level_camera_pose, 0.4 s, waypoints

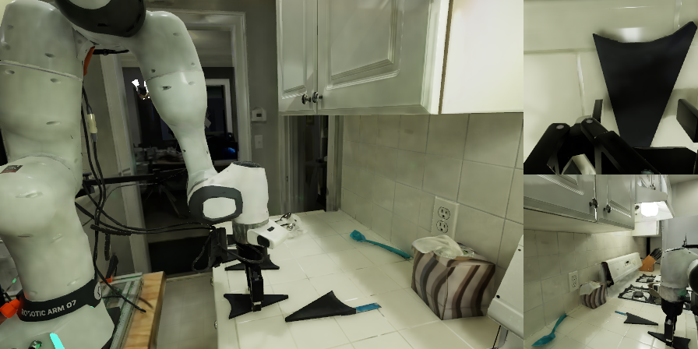R -36 448 564, 0 100 0, -17 0 98, 72. Camera 462, -1 23 97, 100 4 0
R491612391500600500483500598072

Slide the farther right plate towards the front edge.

R501606391500600500480500598031
